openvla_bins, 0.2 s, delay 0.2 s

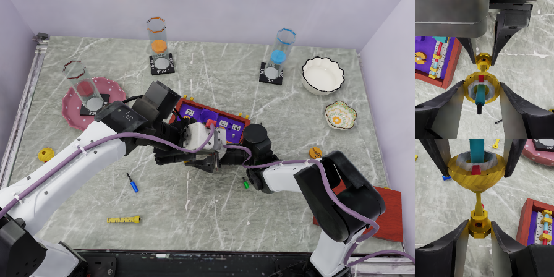R -50 54 816, -100 1 8, 2 -95 32, 26. L -68 30 747, 52 27 81, 0 95 -31, 43. Camera 851, 5 -40 -92

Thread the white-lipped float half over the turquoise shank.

128 128 128 128 128 128 32 128 128 128 128 128 128 82
